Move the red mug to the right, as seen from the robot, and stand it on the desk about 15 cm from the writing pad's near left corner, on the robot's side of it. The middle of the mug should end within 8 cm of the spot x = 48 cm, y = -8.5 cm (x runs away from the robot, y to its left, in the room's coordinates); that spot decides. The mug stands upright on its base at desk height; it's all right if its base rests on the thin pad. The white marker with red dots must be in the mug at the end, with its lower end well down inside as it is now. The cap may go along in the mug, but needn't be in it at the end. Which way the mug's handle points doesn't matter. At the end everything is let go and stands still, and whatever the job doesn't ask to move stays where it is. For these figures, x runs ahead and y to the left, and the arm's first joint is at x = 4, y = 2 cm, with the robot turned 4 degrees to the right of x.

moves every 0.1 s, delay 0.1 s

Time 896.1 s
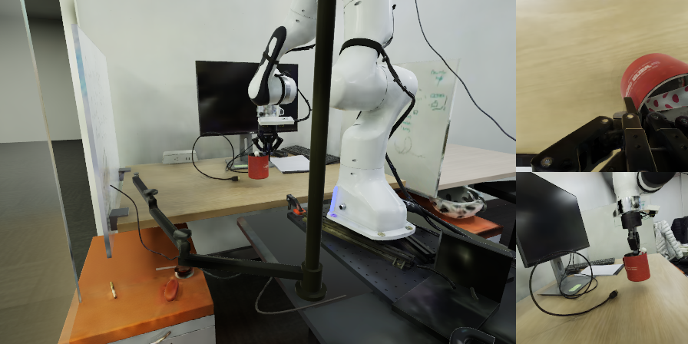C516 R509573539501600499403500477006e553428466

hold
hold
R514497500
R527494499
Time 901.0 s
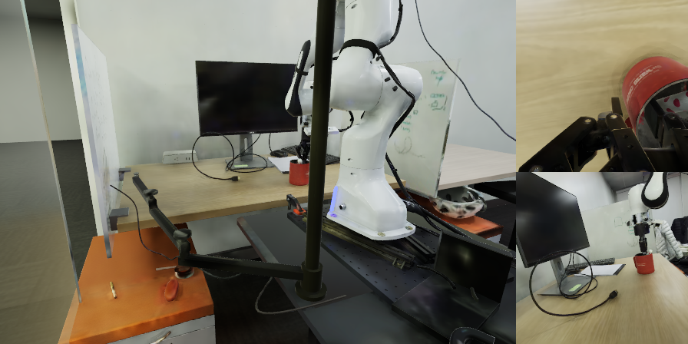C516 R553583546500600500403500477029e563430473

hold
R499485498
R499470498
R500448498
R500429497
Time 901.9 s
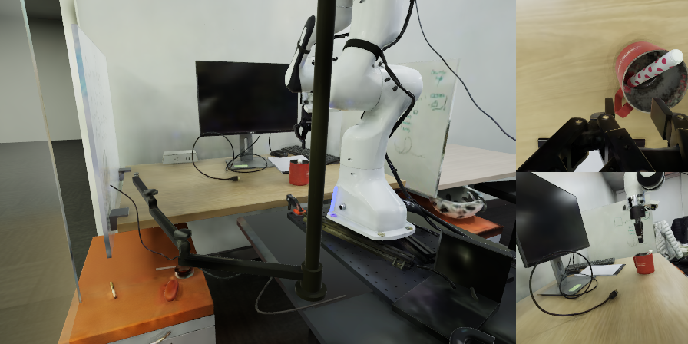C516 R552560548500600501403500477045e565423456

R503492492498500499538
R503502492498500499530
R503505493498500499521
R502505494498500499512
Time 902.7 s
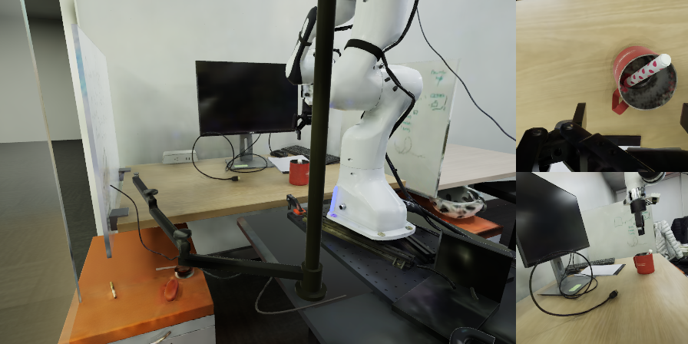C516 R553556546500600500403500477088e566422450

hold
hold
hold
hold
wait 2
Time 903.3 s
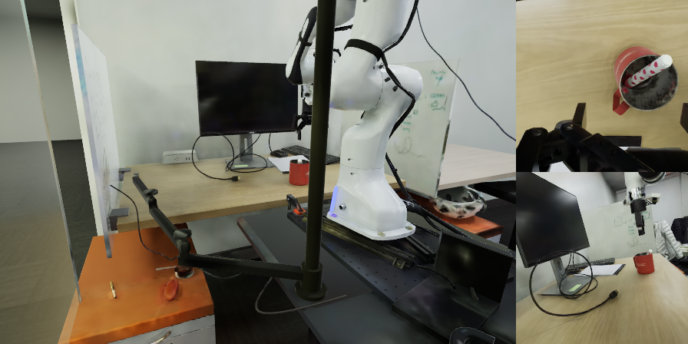C516 R553556546500600500403500476088e566422450

hold
hold
hold
hold
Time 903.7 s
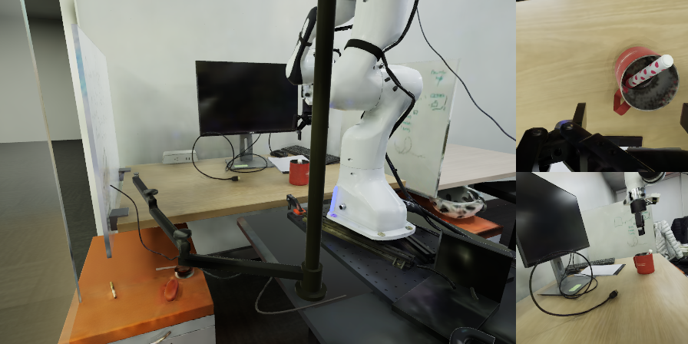C516 R553556546500600500403500477088e566422450

hold
hold
hold
hold
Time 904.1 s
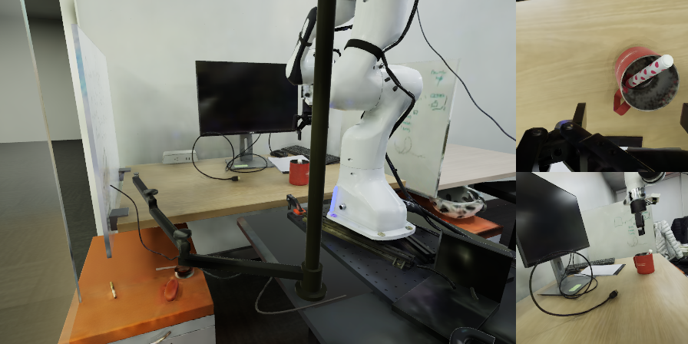C516 R553556546500600500403500477088e566422451

hold
hold
hold
hold
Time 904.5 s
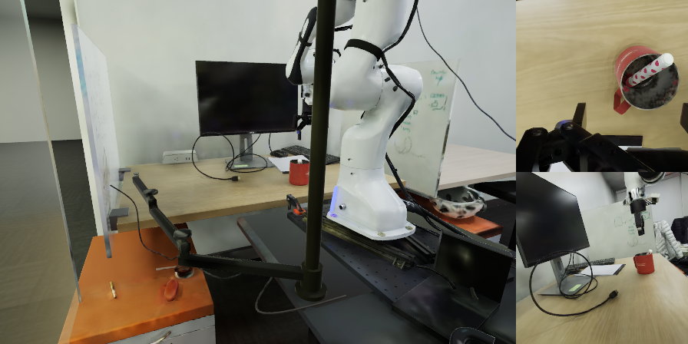C516 R553556547500600500403500477088e566422451

done
